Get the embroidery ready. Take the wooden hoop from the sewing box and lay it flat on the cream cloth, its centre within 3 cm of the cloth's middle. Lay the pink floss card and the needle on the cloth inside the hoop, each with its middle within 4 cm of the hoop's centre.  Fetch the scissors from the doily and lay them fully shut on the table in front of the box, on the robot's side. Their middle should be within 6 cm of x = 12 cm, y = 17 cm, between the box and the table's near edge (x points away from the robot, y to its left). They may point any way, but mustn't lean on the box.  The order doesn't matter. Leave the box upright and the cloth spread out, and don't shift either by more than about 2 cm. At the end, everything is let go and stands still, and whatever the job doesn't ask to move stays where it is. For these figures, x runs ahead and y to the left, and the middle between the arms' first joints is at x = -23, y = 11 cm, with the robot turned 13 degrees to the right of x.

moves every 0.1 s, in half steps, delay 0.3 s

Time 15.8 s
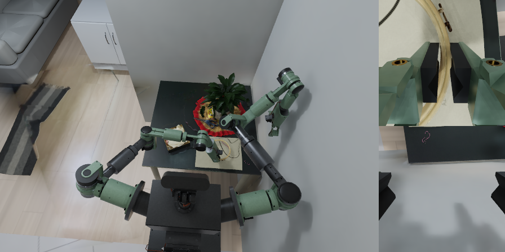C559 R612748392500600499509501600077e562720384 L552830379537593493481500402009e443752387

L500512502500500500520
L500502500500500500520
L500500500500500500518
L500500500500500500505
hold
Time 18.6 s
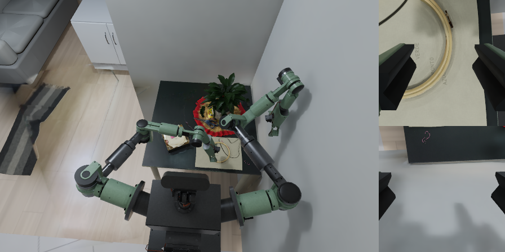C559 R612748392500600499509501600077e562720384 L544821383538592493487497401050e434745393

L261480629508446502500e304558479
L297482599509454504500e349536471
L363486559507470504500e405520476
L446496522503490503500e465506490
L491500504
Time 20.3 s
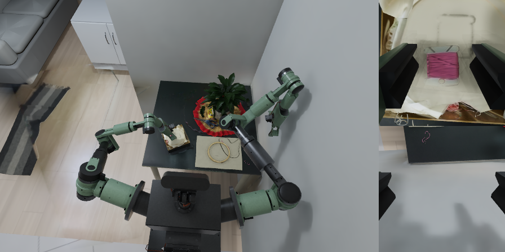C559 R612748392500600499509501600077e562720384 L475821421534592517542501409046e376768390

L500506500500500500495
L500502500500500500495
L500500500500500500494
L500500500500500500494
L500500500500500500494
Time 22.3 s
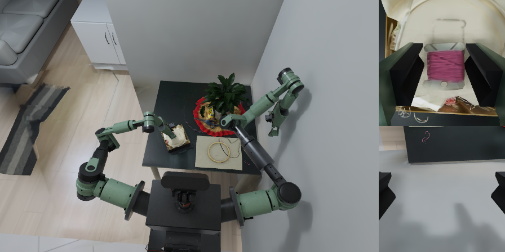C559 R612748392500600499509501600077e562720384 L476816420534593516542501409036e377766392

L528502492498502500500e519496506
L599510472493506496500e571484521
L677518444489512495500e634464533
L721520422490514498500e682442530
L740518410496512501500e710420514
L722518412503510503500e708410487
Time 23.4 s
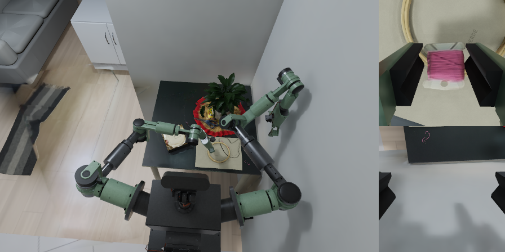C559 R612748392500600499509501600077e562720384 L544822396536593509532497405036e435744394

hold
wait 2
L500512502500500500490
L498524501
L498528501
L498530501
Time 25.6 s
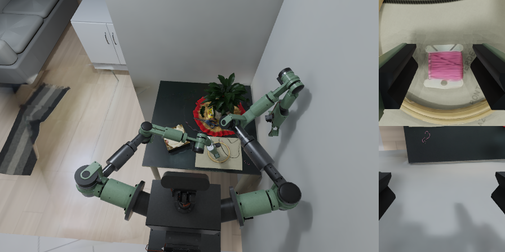C559 R612748392500600499509501600077e562720384 L551836396536592513532500405047e444744390

L500488500500500500508
L500476500500500500508
L498474500500500500506e502470509
L502470500e502466509
L501470502
L500484502
hold
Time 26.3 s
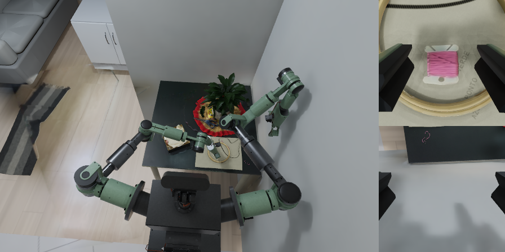C559 R612748392500600499509501600077e562720384 L551832395536592512532500405053e444741390

hold
hold
L486496509500498502500e492496506
L444486538496492507500e464490522
L387472570493484515500e427482541
L340454590490478518500e394474551
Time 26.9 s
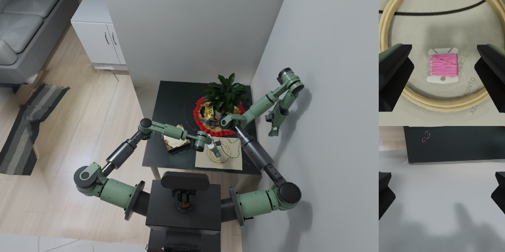C559 R612748392500600499509501600077e562720384 L550829395536592513532500405053e442738392

L303436596489474520500e367466553
L276422590487474522500e348460547
L264412573487476522500e337460532
L263404548487480520500e336460518
L279410531490484518500e348464502
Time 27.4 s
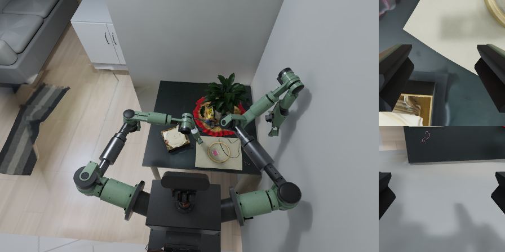C559 R612748392500600499509501600077e562720384 L511817415519598509549499413053e418732402

L310420514493486515500e369468490
L356438502496490509500e398476487
L412462500499496506500e437486490
L467486499e479494495
L494498499
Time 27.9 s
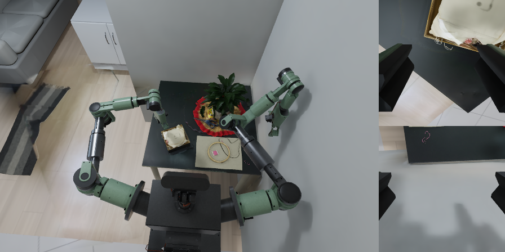C559 R612748392500600499509501600077e562720384 L455795424502600501562500422053e381723405

hold
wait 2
R500500500500498500500e496496499
R504502501498492501500e489482495
R505502503493482503500e480464489
R504504507491474504500e469450483
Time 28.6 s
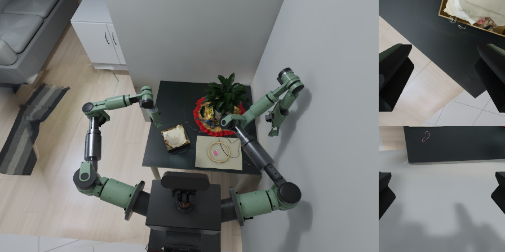C559 R612748392500600499509501600077e561719384 L448791424500600501563500422053e374721404

R502508511493466504500e463440475
R496510516493458503500e458434468
R489512522493452503500e457434463
R481512528496448501500e458434460
R476510531498452500500e462440458
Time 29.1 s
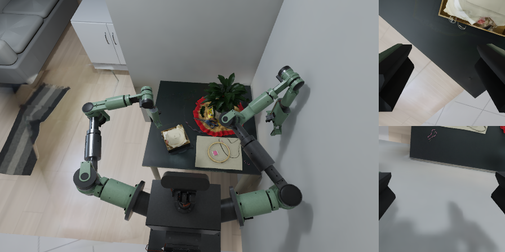C559 R613750393498600493486507599077e555709380 L448791424500600501563500422053e374721404

R472508533500456500500e468448462
R475504529500464500500e476460470
R483502519500478498500e484476480
R492500506502492499500e492492492
hold
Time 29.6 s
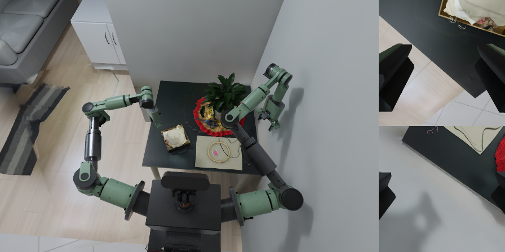C559 R608753401502599490446510584077e546694371 L448791424500600501563500422053e374721404

hold
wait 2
R501506502500498502500e502500500
R503524507501494502500e500502500
R505550513505490503500e495504497
R506572518507486504500e495506497
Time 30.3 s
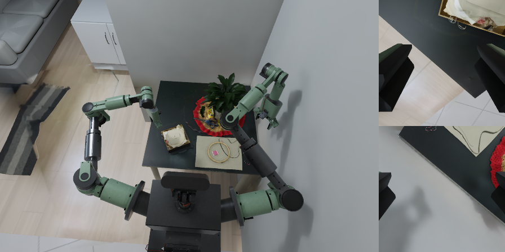C559 R606753402503599490440510580077e544692368 L448791424500600501563500422053e374721404

R504592517507484504500e491508496
R501610513509482504500e491508496
R499620506510480502500e489508493
R495626495508482502500e489508493
R492630480506484499500e489506495
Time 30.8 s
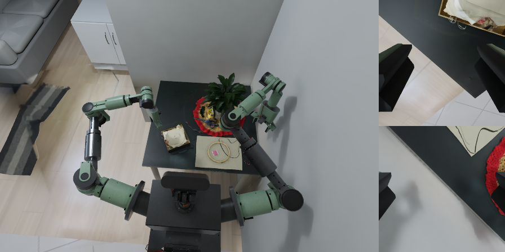C559 R608771406501600497430503572077e543693368 L448791424500600501563500422053e374721404

R492628463505484497500e489506493
R491620451503484495500e489504493
R490610436499486494500e491504494
R490596430496488491500e491502494
R492582426496488491500e491502494
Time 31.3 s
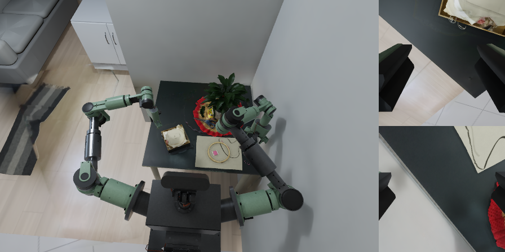C559 R606804402502600503418500558077e540694366 L448791424500600501563500422053e374721404

R494564429494488490500e495502497
R493548435494492492500e495498497
R496534448495494495500e497500497
R497518470497496497500e498500500
R498506489e498500500
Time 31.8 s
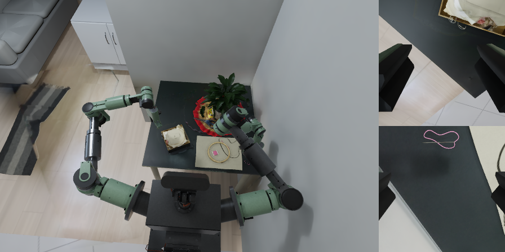C559 R604827383509600500412508548077e538695365 L448791424500600501563500422053e374721404

hold
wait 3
R500512500501500506495
R501524502501500515495
R501526502502502517495e590476562
R502524500500504516494e596470557
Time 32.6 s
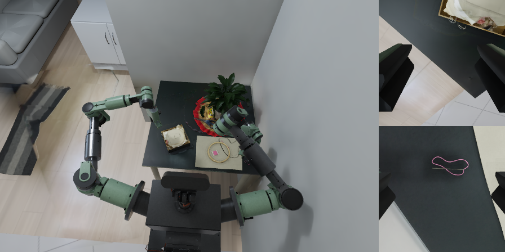C559 R603831378511599499411510544076e539695366 L448791424500600501563500422053e374721404

R500522500500504510494
R501520502501500502495
R500518500500500500494
R500510500500502500494e526486510
R500502500500500500495e527480508
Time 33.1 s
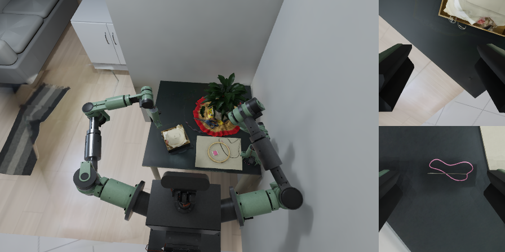C559 R604837378500600500411500545066e555692376 L448791424500600501563500422053e374721404

R498500500500500500494
R500500500500500500494
R500500500500500500495
R500500500500500500494
R500500500500500500494
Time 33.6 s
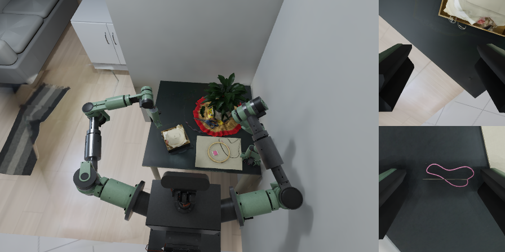C559 R604839378499600500411500545057e558692378 L448791424500600501563500422053e374721404

R500500500500500500495
R500500500500500500494
R500500500500500500494
R500500500500500500495
R500500500500500500494
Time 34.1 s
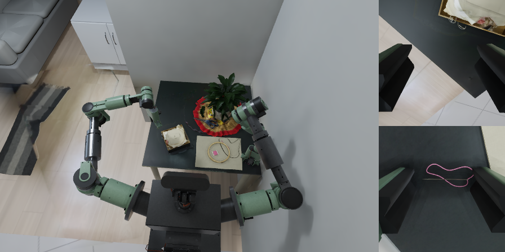C559 R604839378499600500411500545048e558692378 L448791424500600501563500422053e374721404

R500500500500500500494
R500500500500500500495
R500500500500500500494
R500500500500500500494
R500500500500500500494
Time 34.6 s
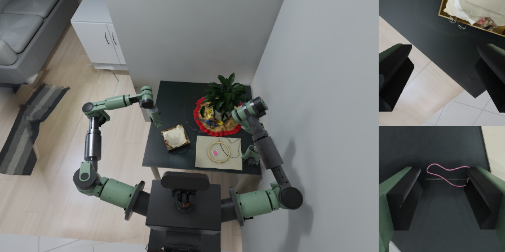C559 R604839378499600500411500545037e558692378 L448791424500600501563500422053e374721404

R500500500500500500494
R500500500500500500495
R500500500500500500494
R500500500500500500494
R500500500500500500494
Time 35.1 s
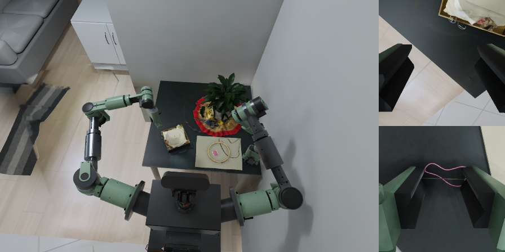C559 R604838378499600500411500545030e558692378 L448791424500600501563500422053e374721404

R500498500500500500494
R500500500500500500494
R500500500500500500494
R500500500500500500495
R500500500500500500495
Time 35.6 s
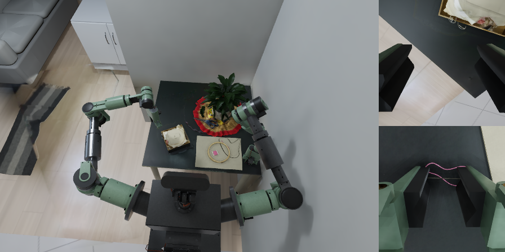C559 R604838378499600500411500545023e558691378 L448791424500600501563500422053e374721404

R500488500500500500507
R500476500
R500470502
R500472500e514460491
R500472500e518456492
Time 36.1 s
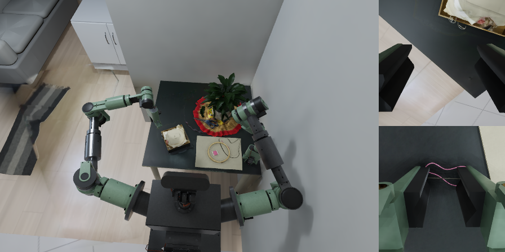C559 R604837378500600500411500545023e558690378 L448791424500600501563500422053e374721404

R500480502
R501490502
hold
hold
hold
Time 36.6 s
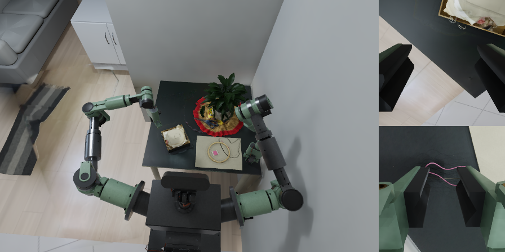C559 R604831379499600500411499545023e560683375 L448791424500600501563500422053e374721404

R498500500e497500497
R491502504500504500500e491500496
R481502512500506500500e487500493
R470502516498506501500e482498490
R463502520498508501500e478500487
R455502525500510500500e473498484
R449504525500512500500e471500483
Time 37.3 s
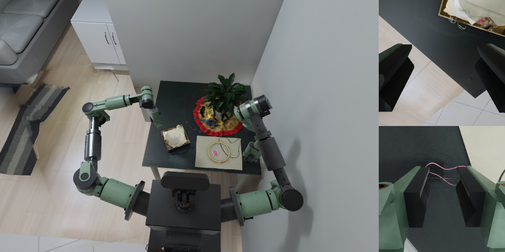C559 R601831380499600499413499549023e558683374 L448791424500600501563500422053e374721404

R445502526498512501500e472500481
R440502527498512501500e468502480
R440502527498512500500e468500478
R438502527500512498500e469500476
R437500524500512498500e469500476
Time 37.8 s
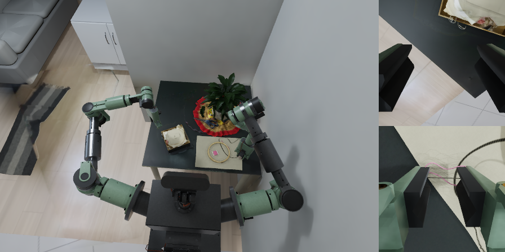C559 R589831387498600498420500559023e551682370 L448791424500600501563500422053e374721404

R437500524500512498500e470500477
R444500522502512499500e474502480
R446500518502510499500e476502480
R451498515500508500500e479502483
R462498512500508500500e485502486
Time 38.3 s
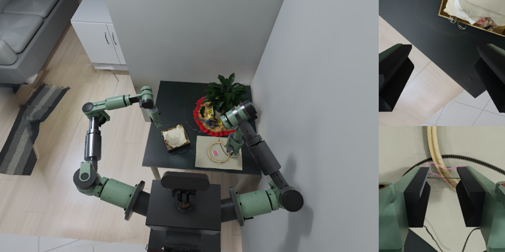C559 R572832393499600498429501570023e543682364 L448791424500600501563500422053e374721404

R472500508502506499500e488500489
R483500504e492500492
R494500501e497502497
hold
hold
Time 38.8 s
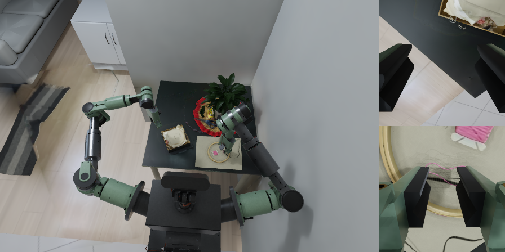C559 R562831397500600500434500575023e539683361 L448791424500600501563500422053e374721404

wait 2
R499510504500500500490
R499520506
R499524504e525506526
R499522504e530500530
R501516504
R502508500500500500514
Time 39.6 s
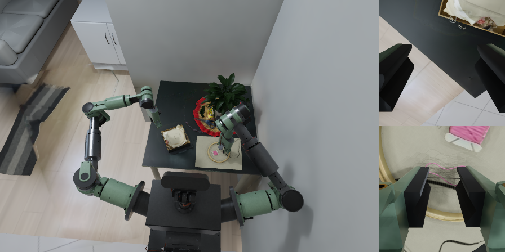C559 R561834398500600500434500575023e539684361 L448791424500600501563500422053e374721404

R500502500500500500514
R500500500500500500512
hold
hold
hold
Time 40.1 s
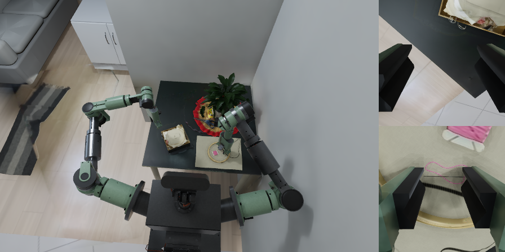C559 R561836398500600500434500575034e542684365 L448791424500600501563500422053e374721404

hold
R500488500500500500509
R500476500500500500509
R500474502500500500507e518472500
R500474502500500500528e524468503
R498474500500498500527
R500472502500500500520
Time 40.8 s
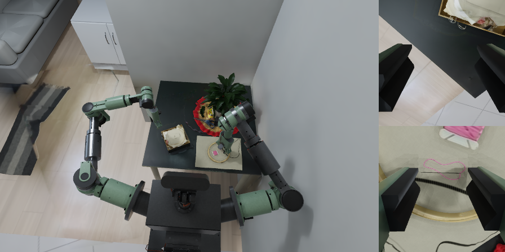C559 R561834399500600500434500575042e542682364 L448791424500600501563500422053e374721404

R500480500
R500492500e513488505
Re515494507
hold
hold
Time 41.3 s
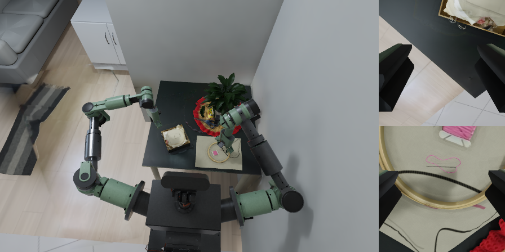C559 R561828399500600500434500575069e545677363 L448791424500600501563500422053e374721404

hold
R499502496500502502500e503500503
R494506488497506505500e507502506
R489510477492514508500e510506510
R483514467489520512500e513508515
R475518459488526516500e516512518
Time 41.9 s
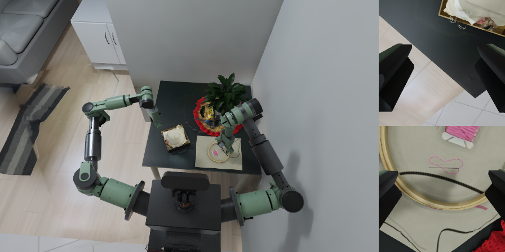C559 R560828398499600500435500576069e547676364 L448791424500600501563500422053e374721404

R465518457485530519500e519514523
R454516461484534523500e523516526
R446514467486540525500e527518527
R442510476485544527500e528520529
R438504492487546530500e530522530
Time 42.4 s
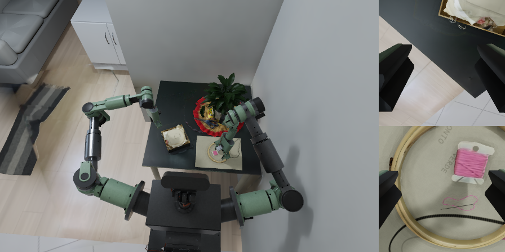C559 R553832389484598491453500588069e551679369 L448791424500600501563500422053e374721404

R439498508491548531500e532524530
R442494528493550531500e534526528
R450490548497550532500e536528529
R462488567501552531500e538530529
R479484583504552528500e537528527
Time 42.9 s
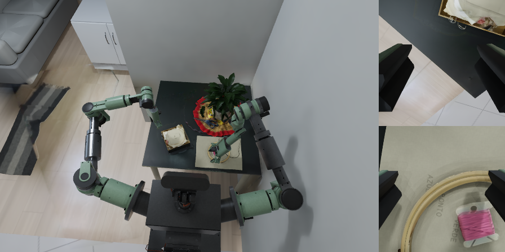C559 R537833386454588494493504600069e559684376 L448791424500600501563500422053e374721404

R497484594507550524500e536528523
R514486598510550521500e534528522
R531486597510548519500e534528520
R546486595511544515500e533526518
R555488589514540511500e529524515
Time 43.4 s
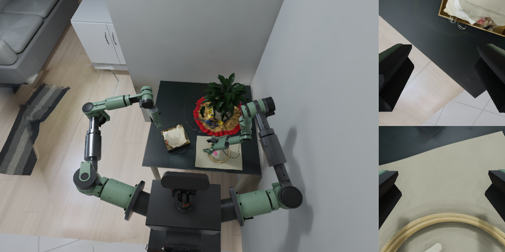C559 R531829407435573523538505592069e568692383 L448791424500600501563500422053e374721404

R560490578512536509500e525524514
R559490563511530505500e522518509
R552492551510524502500e519514508
R539494536507518504500e513512505
R522496519504510501500e507508504
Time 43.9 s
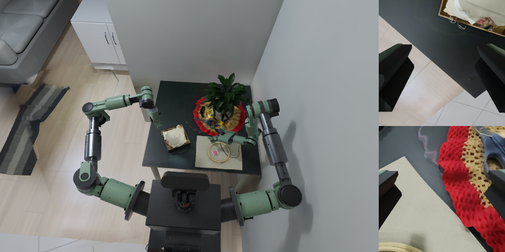C559 R543826430442561554569502572069e576698387 L448791424500600501563500422053e374721404

R509500506e502502500
hold
hold
hold
hold
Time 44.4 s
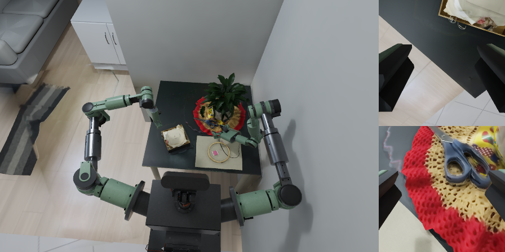C559 R550824436447557563577500564069e578700389 L448791424500600501563500422053e374721404

R494506509500500500460
R488510518500498500460
R487512520500498500460
R487514520500498500477
R485514519
R491508510
R491508510
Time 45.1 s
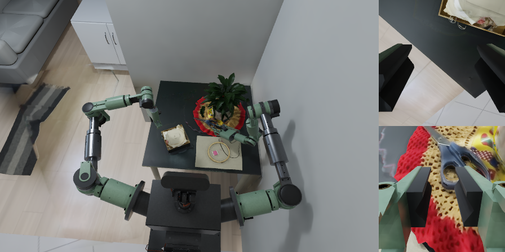C559 R548826440447557563577500564018e578701389 L448791424500600501563500422053e374721404

R488512518
R485512519500498500500
R485512519
R485514519
R491510512
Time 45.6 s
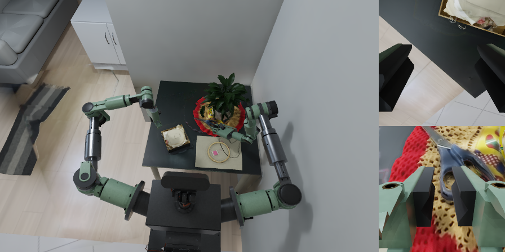C559 R545829445447557562576500565015e576704389 L448791424500600501563500422053e374721404

R494514507
R494522507
R494522507
R497512503500498500485
R498504500500498500485
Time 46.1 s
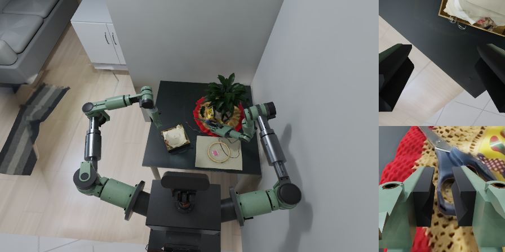C559 R542832448446557562575500566015e576707389 L448791424500600501563500422053e374721404

R500500500500500500492
R500500500500500500494
R500500500500500500494
R500500500500500500494
R500488500
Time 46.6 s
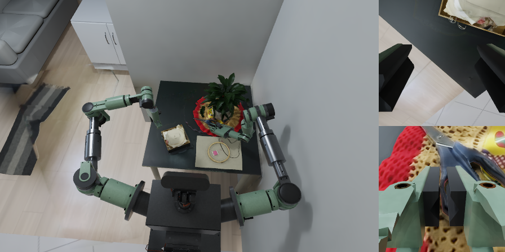C559 R542835449446557562575500566006e575709389 L448791424500600501563500422053e374721404

R500476500
R500476500
R506482493
R513484487
R516484485
R516482483
R514482483
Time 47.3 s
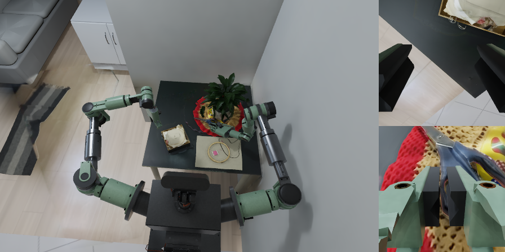C559 R543831448446558562575500566006e575705389 L448791424500600501563500422053e374721404

R514484485
R514482485
R510488490
R505496497
hold
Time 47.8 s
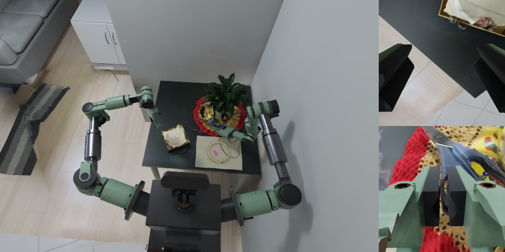C559 R547826443446558561575500566006e577701388 L448791424500600501563500422053e374721404

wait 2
R402472446499482506494e466476486
R207408301499440514494e395422447
R265422335499450512494e414438454
R270406262499440512494e405430433
R348436323501458506494e434450450
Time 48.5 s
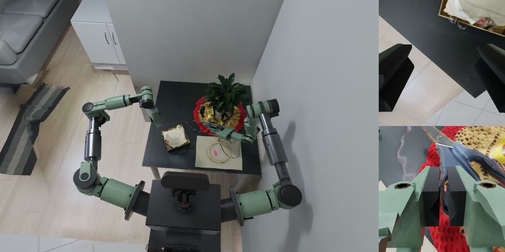C559 R531820432438556555567502574006e574697386 L448791424500600501563500422053e374721404

R388446345500464508494e447464455
R448474414501480502494e471478473
R479490468500492502494
R501502504
R502500500
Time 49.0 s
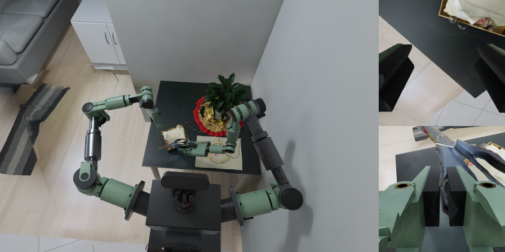C559 R486802385417550524531506595006e554683374 L448791424500600501563500422053e374721404

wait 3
R506544493502498492494e487530505
R514624476506492483494e466590513
R514642466504490481494e462606514
R507574477500496490494e481556504
R500514492
